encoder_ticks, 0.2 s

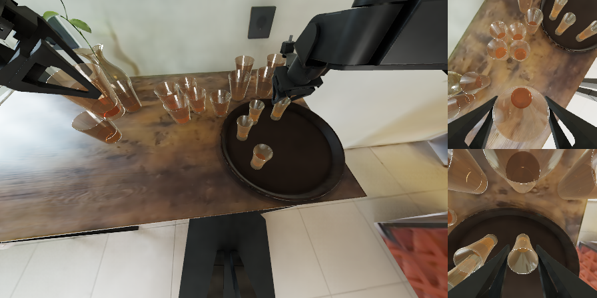R joints -95 36 98 -116 -107 -68 59, 545 -142 71, 24 4 -97, 19 -98 0, 44. L joints 97 -80 -76 125 104 -5 -81, 428 274 198, 28 -33 -90, -78 -62 -1, 79. Torso joints 12. Base. Camera 216 26 327, 50 1 -86, 2 -100 0
967,2458,3164,726,831,1271,2720,44,3152,1142,1181,3466,3228,1996,1130,79,12,0,0,2048

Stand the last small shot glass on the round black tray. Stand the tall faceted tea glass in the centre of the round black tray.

985,2461,3154,725,866,1269,2732,0,3152,1166,1181,3500,3229,2031,1141,39,12,0,0,2048
